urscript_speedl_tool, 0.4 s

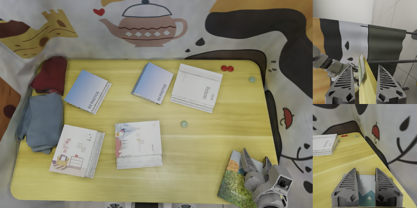R 359 755 52, 25 70 67, 93 3 -38, 74. L 186 762 -152, 96 21 19, -20 98 -6, 94. Camera 780, -1 94 33, 100 2 0

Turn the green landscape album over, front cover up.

speedl(in_tool([-0.052, 0.023, -0.054, -0.06, 0.02, 0.09]), a=5) # right
rq_move(96) # right
speedl(in_tool([0.000, 0.000, 0.000, 0.00, 0.00, 0.00]), a=5) # left
rq_move(53) # left
